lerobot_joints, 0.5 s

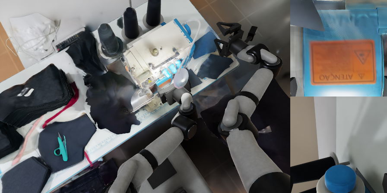R joints -31 7 85 -61 38 72 -8, 505 -536 127, 94 -1 -35, -35 0 -94, 86. L joints -46 -19 -92 -62 -90 13 -72, 459 -245 89, 79 -2 -61, 2 100 0, 85. Camera 320 -45 842, 18 -12 -98, -56 -83 0
{"right_j1.pos": -30.8, "right_j2.pos": 7.3, "right_j3.pos": 84.5, "right_j4.pos": -61.1, "right_j5.pos": 37.7, "right_j6.pos": 72.2, "right_j7.pos": -8.0, "right_grip.pos": 96, "left_j1.pos": -45.6, "left_j2.pos": -19.4, "left_j3.pos": -92.2, "left_j4.pos": -62.3, "left_j5.pos": -89.7, "left_j6.pos": 12.9, "left_j7.pos": -72.4, "left_grip.pos": 94}

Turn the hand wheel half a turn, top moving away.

{"right_j1.pos": -30.8, "right_j2.pos": 7.3, "right_j3.pos": 84.5, "right_j4.pos": -61.1, "right_j5.pos": 37.7, "right_j6.pos": 72.2, "right_j7.pos": -8.0, "right_grip.pos": 97, "left_j1.pos": -47.4, "left_j2.pos": -17.3, "left_j3.pos": -93.5, "left_j4.pos": -68.8, "left_j5.pos": -89.1, "left_j6.pos": 15.0, "left_j7.pos": -77.1, "left_grip.pos": 98}
